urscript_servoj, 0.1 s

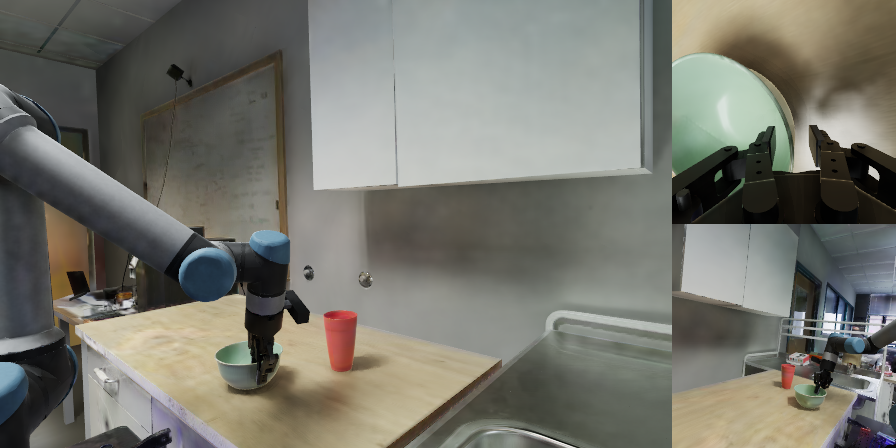R joints -214 -91 128 -122 -72 -15, 435 -36 54, 10 31 -95, -32 -89 -32, 31. Camera -48 -690 386, 75 66 -4, 66 -75 -2
servoj([-3.7269, -1.5967, 2.2359, -2.1211, -1.2558, -0.2607])
rq_move(163)

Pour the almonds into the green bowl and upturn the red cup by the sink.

servoj([-3.7406, -1.6294, 2.2130, -2.0664, -1.2589, -0.2751])
rq_move(39)
